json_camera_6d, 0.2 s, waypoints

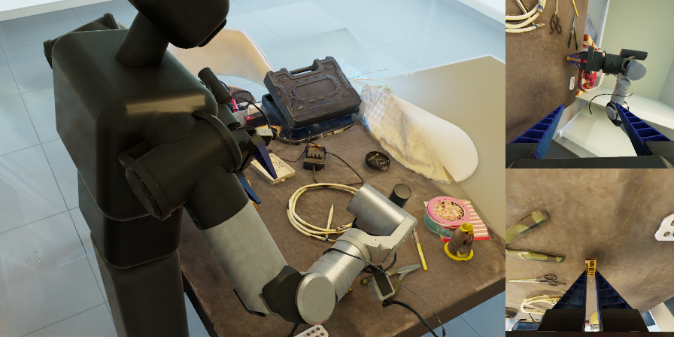R 202 258 1252, -11 64 76, -86 33 -40, 16. L 28 43 1213, 61 74 -28, 33 -56 -76, 102. Camera 1019, 0 -77 -63
{"right": {"position": [0.202, 0.258, 1.252], "rotation": [0.505, 0.693, -0.514, -0.856, 0.330, -0.397], "gripper": 0.016}, "left": {"position": [0.028, 0.043, 1.213], "rotation": [0.716, -0.374, 0.590, 0.333, -0.559, -0.759], "gripper": 0.102}}

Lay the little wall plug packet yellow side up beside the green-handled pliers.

{"right": {"position": [0.200, 0.266, 1.258], "rotation": [0.506, 0.693, -0.513, -0.856, 0.328, -0.400], "gripper": 0.000}, "left": {"position": [0.028, 0.043, 1.213], "rotation": [0.715, -0.376, 0.590, 0.334, -0.558, -0.760], "gripper": 0.103}}
